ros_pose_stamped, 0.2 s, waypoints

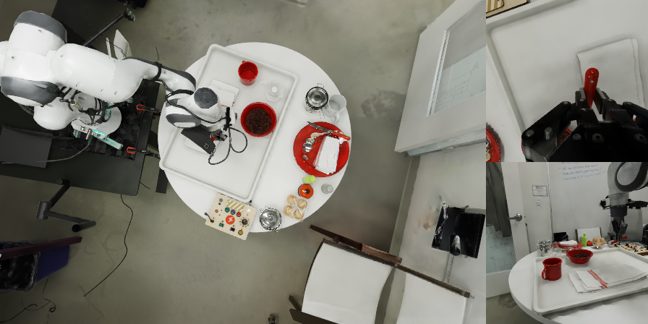R 516 -25 165, 1 -15 -99, -88 47 -8, 15. Camera 675 -247 1351, -2 11 -99, 99 15 0
pose: {position: {x: 0.5165, y: -0.0249, z: 0.1650}, orientation: {x: 0.510, y: -0.857, z: 0.068, w: 0.035}}
gripper: {position: 0.0148}

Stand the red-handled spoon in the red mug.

pose: {position: {x: 0.5393, y: 0.0257, z: 0.1879}, orientation: {x: 0.533, y: -0.833, z: 0.115, w: 0.093}}
gripper: {position: 0.0001}
